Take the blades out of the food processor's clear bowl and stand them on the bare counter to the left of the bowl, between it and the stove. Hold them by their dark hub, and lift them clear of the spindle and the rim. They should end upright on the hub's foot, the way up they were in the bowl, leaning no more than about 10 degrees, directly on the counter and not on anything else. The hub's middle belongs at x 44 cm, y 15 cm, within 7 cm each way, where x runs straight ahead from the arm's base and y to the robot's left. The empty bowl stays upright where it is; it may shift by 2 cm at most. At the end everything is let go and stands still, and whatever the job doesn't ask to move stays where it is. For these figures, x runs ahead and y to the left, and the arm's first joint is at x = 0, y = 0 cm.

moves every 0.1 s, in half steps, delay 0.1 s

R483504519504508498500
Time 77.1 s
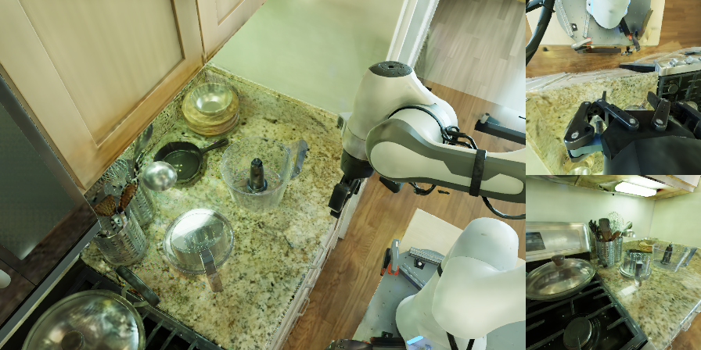C556 R544698365491597480444478420088e640618301

R465508539505516496500
R440516569507522492500
R418522592506526490500
R402524611507528488500
R394526621507528486500
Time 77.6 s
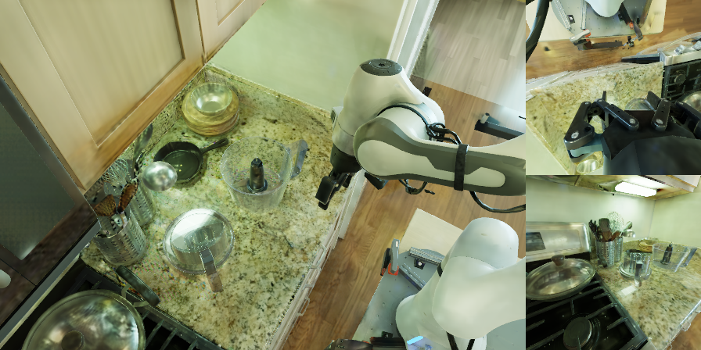C556 R537700372489598485437481425088e634614305

R388528624506528484500
R387530627507528486500
R387532627507530486500
R387534627507530486500
R389538626507530488500
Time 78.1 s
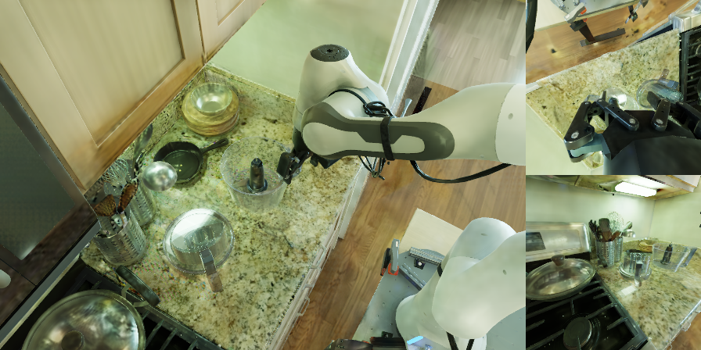C556 R519704392492599491424488436088e610606320

R390540628507530488500
R396546622507528488500
R401550618507528488500
R416550602509528487500
R429548589510528489500
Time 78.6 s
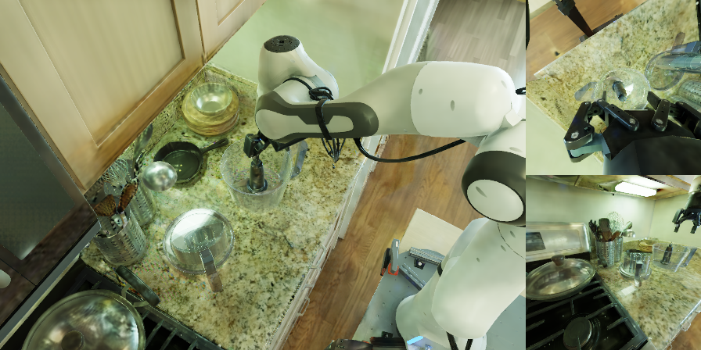C556 R502712411496600496414494449088e588608334

R452532563509522491500
R471516541506514495500
R485502525505508496500
R493494517503504496500
R495492513
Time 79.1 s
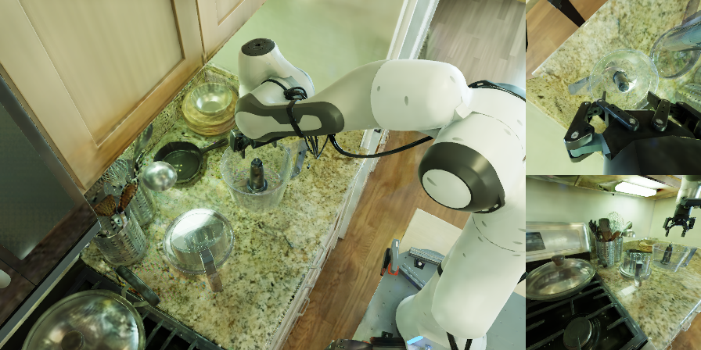C556 R495718418499600499409499458088e578612341

R496494511
R499498507
R500500504
hold
hold
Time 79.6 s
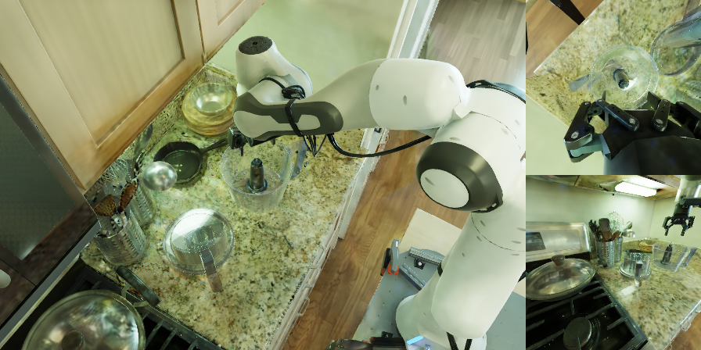C556 R494717420500600500409500459088e577612342

hold
hold
hold
hold
R498522496
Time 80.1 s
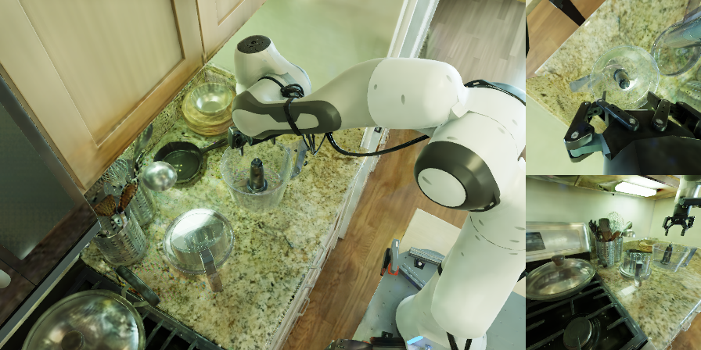C556 R494717420501600500409501459088e577613342

R497544495
R497572493
R493594494
R492598497
R493592499503502505500
R495572498503502505500
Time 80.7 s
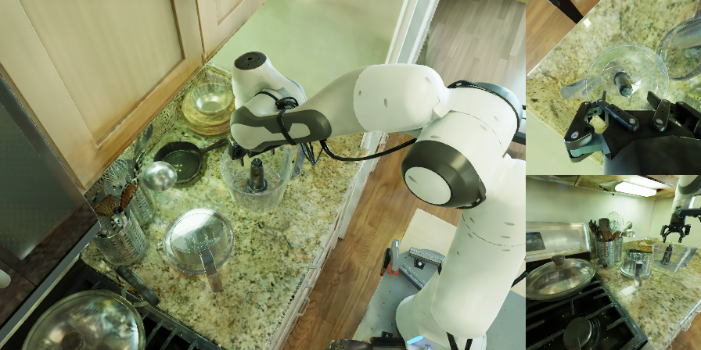C556 R494729419503600499409502458088e573615345

R495554498503502507500
R495534498502502508500
R495520498502502508500
R496510495502502508500
R496506495502502508500
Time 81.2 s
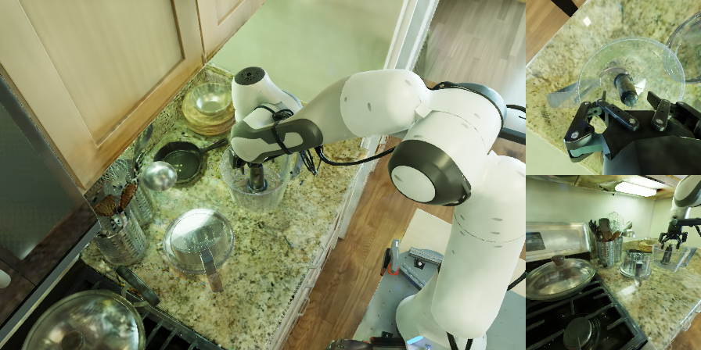C556 R494738420504600499409503458088e569617347

R496504495502502508460
R496504495502502508460
R496504495502502508460
R497504495501502506460
R501500493500500504460
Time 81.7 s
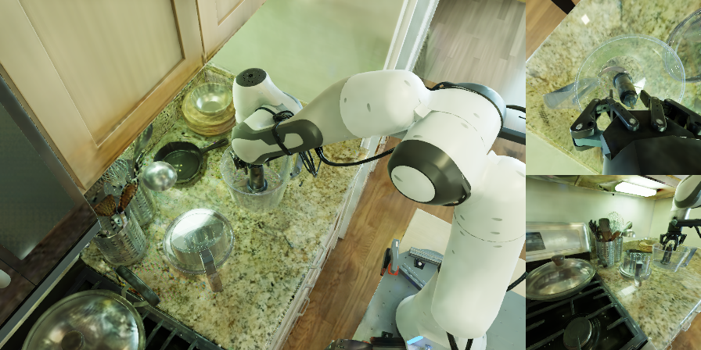C556 R493739420502600500409502459058e569617347

R502496495499500503460
R502494495499500503460
R501494497500498500460
R501494497500498500460
R501494497500498500460
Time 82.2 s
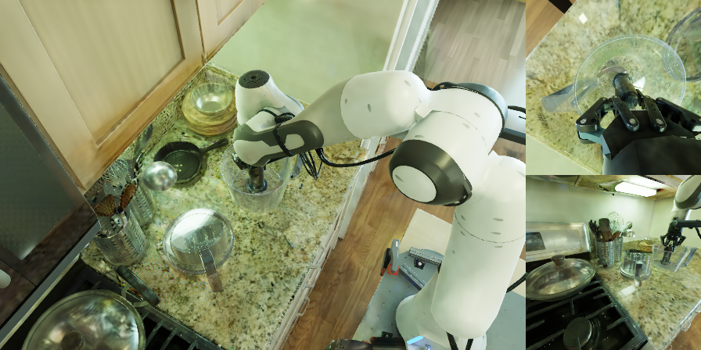C556 R494739419500600500409500460040e570617347

R501494497
R501494497
R501496497
hold
R501488497
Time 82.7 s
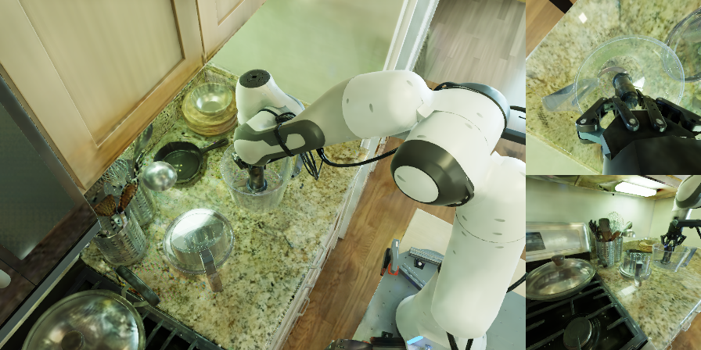C556 R494739419500600500409500459040e570617346

R501478497
R503456496
R505436496
R505408497
R507388501
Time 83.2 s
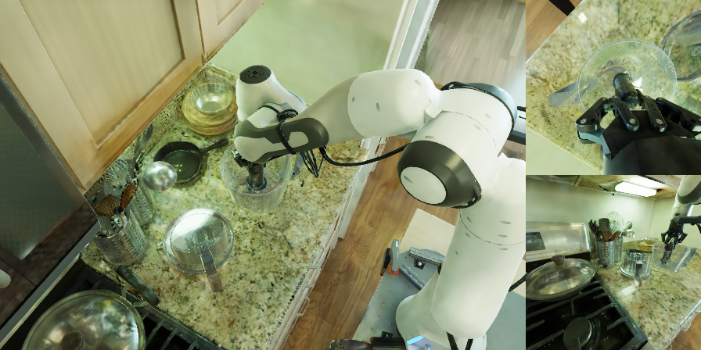C556 R493734418499600500409499459040e573615345

R504366505
R503354507
R502362504
R503374501502502495490
R504420505501502493490
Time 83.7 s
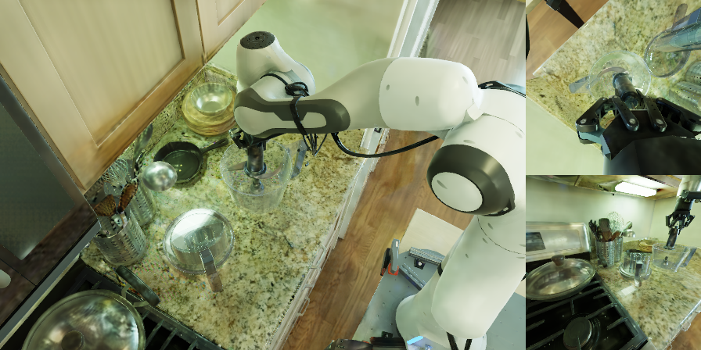C556 R493710416497600499409497458040e580611339

R505458511503504492490
R505488515503504492490
R503502521503504492490
R503504521503504492490
R503504521503504492490
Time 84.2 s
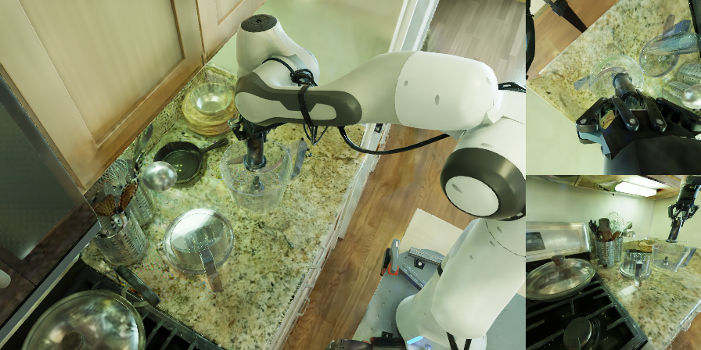C556 R494702414497600498410496457040e583610337

R501504520503504492490
R496502515502504495490
R494502510
R494500505
hold
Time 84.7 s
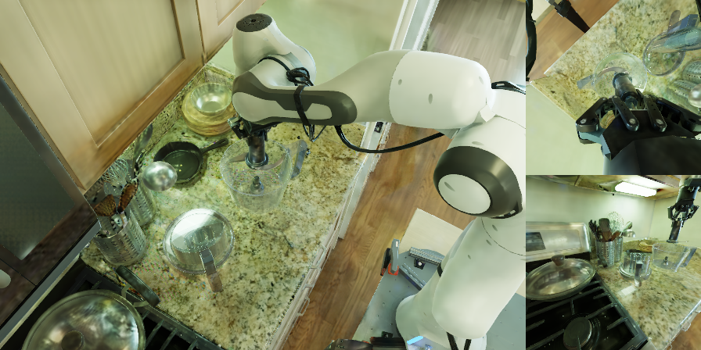C556 R494702417500600499409500459040e582610338

hold
hold
hold
hold
hold
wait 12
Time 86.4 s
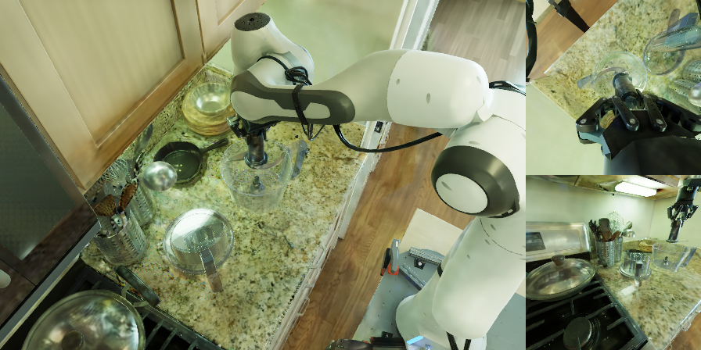C556 R494702417500600500409500459040e581610339

hold
hold
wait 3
R501500464
R503500428
R506498378
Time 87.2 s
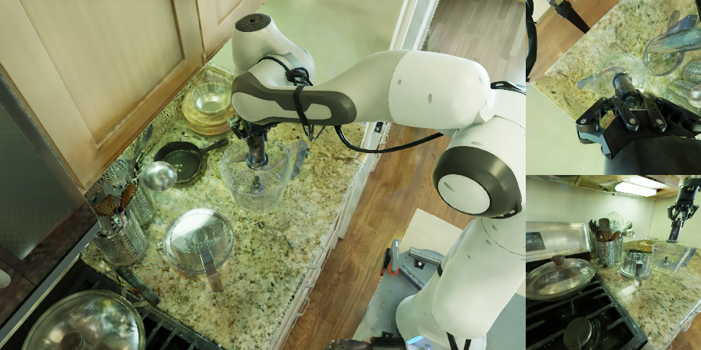C556 R494702415501600499409500459040e583610337

R509496343
R514494325
R520494322505502502490
R523498325506502504490
R523504330506502504490
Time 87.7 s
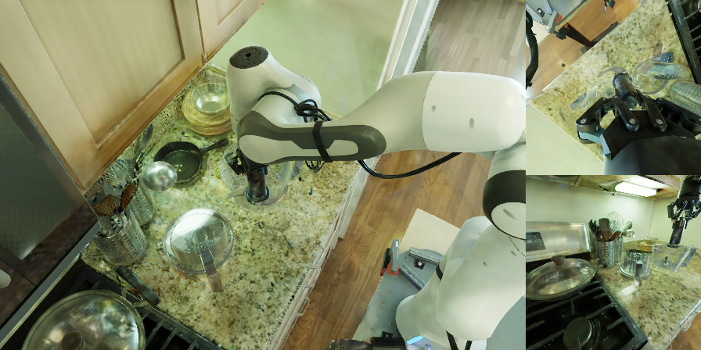C556 R495702386502600497409501458040e593607328

R520534342507504506490
R517560350507504506490
R512602377504504505490
R508634401503504505490
R502652435500504504490
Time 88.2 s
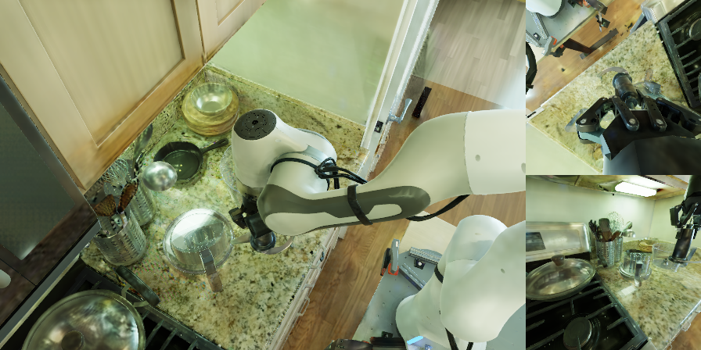C556 R498710356502600500410502457040e603606319

R498658459498506505490
R491646477497506504490
R484632490497506504490
R480604494497506504490
R479582497
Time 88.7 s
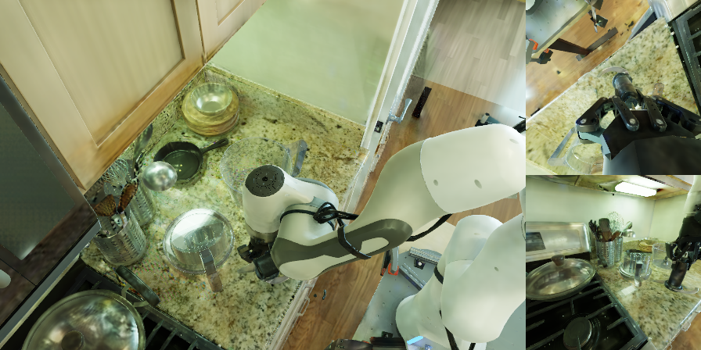C556 R501736349501600501410502457040e596606321

R479556499
R480540501
R481526502
R483518501
R484514503501502502520
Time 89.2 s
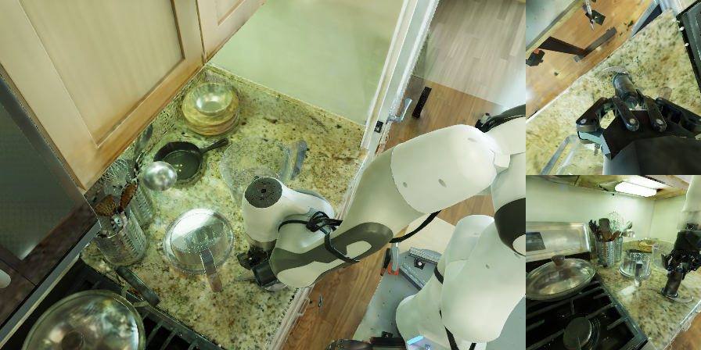C556 R500745349501600500409501458040e589607324

R486510502501502502520
R484510503501502502520
R484508503501502502512
R484508503
R486510502
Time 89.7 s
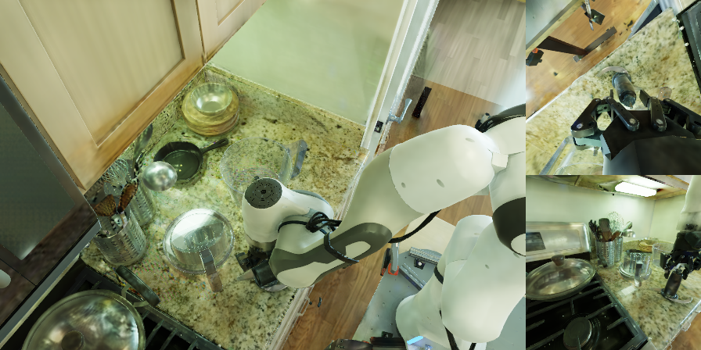C556 R500745349501600500409501458061e588607324

R490510502
R494508505
R498506505
R500502504
hold
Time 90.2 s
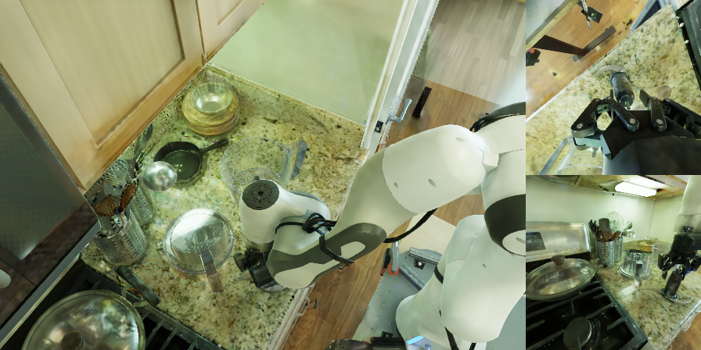C556 R498746349501600500409501459061e586607325

hold
R501466497500500500527
R502438499500500500527
R507392497500500500523
R516354492500500500513
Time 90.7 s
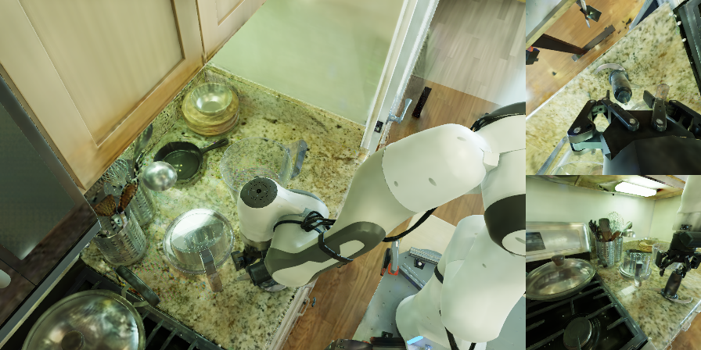C556 R497744350500600500409500459079e588607324

R535348481
R552356471
R551402467
R543444469493500499500
R533480471493500499500
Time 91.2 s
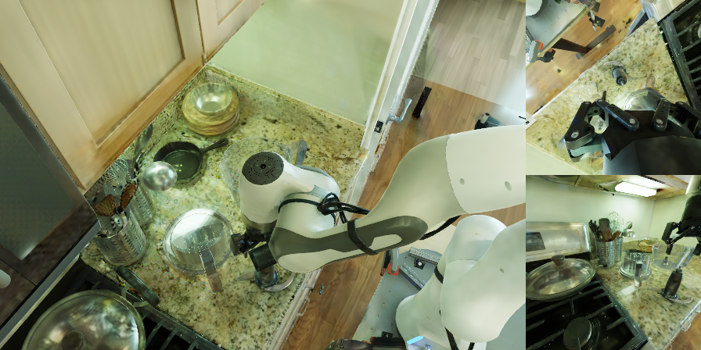C556 R499721350499600503409501459087e603606318

R526498475492500497500
R522504476492498497500
R517502476492498497500
R515498480493498499500
R511494486
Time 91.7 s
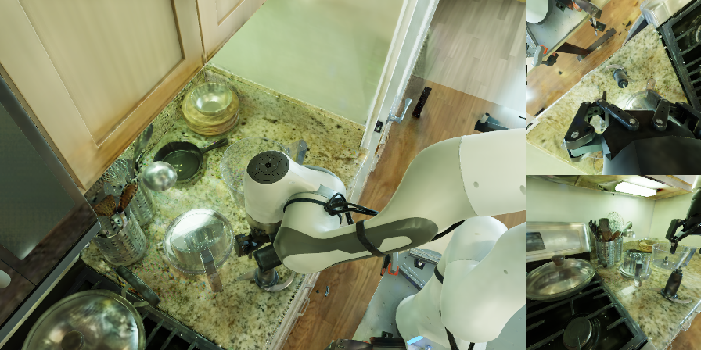C556 R501721348500600501408501460087e606606316

R508492494
R506494499
R504496503
hold
hold
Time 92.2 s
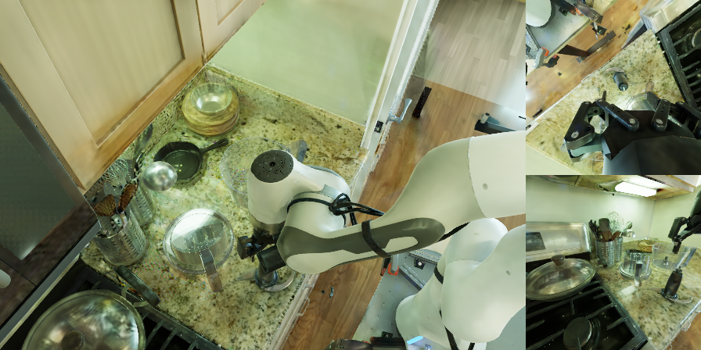C556 R503720346500600500409500459087e608606316

R498504501
R498502501
R496502502
R496502502
R496502502
R496502502
R496502502
R496502502
R496502502
R496502502
R496502502
R496502502
R496500502
R496500502
R496498500
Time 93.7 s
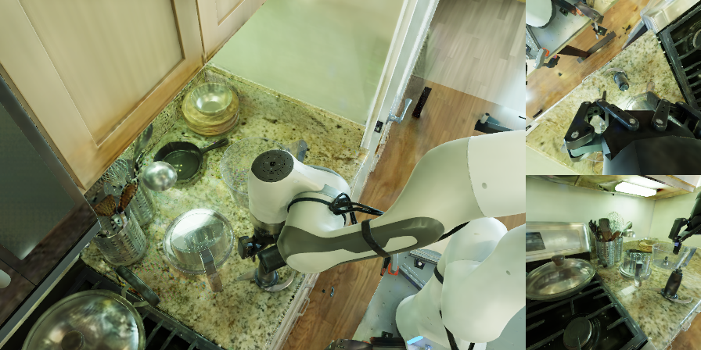C556 R503720346500600500409500459087e608606316

R496498502
hold
hold
hold
hold
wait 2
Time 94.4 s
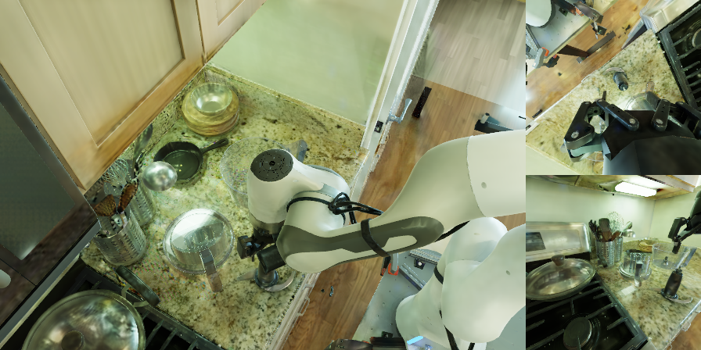C556 R503720346500600500409500459087e608606316

hold
hold
hold
hold
hold
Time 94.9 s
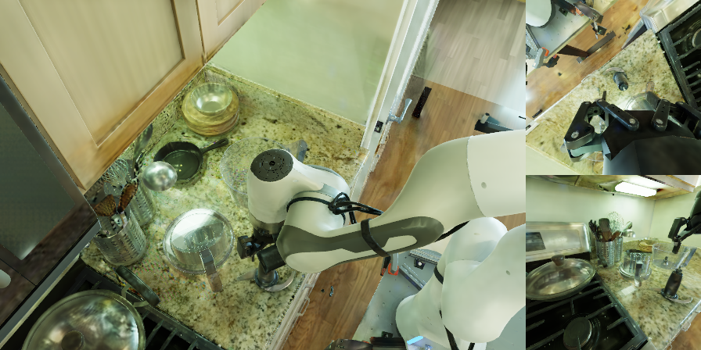C556 R503720346500600500409500459087e608606316

hold
hold
hold
hold
hold
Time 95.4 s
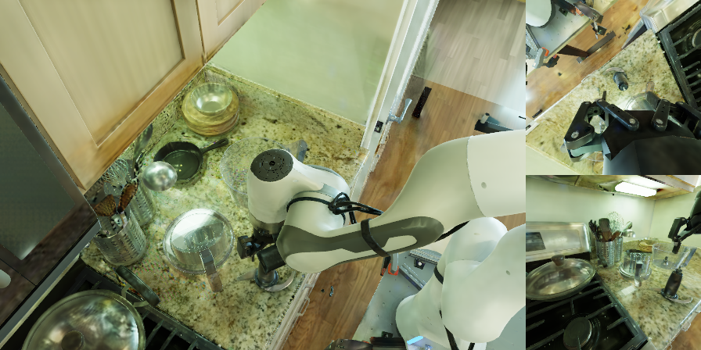C556 R503720346500600500409500459087e608606316

done
